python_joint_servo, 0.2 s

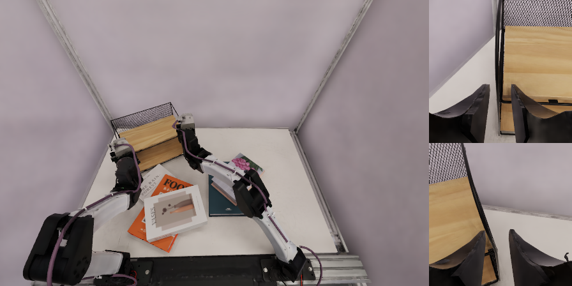R joints 44 142 121 19 31 1, 562 115 194, 98 21 -4, 21 -98 0, 27. L joints -7 83 35 48 -40 1, 411 366 194, 84 54 -3, 54 -84 0, 28. Camera -68 1 836, 64 -4 -77, -2 -100 3
right.servo_j([0.762, 2.485, 2.104, 0.327, 0.541, 0.022])
right.gripper.move(0.027)
left.servo_j([-0.129, 1.443, 0.612, 0.838, -0.703, 0.016])
left.gripper.move(0.028)

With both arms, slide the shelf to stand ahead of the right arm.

right.servo_j([0.763, 2.485, 2.101, 0.333, 0.541, 0.019])
right.gripper.move(0.024)
left.servo_j([-0.128, 1.443, 0.608, 0.832, -0.705, 0.022])
left.gripper.move(0.024)
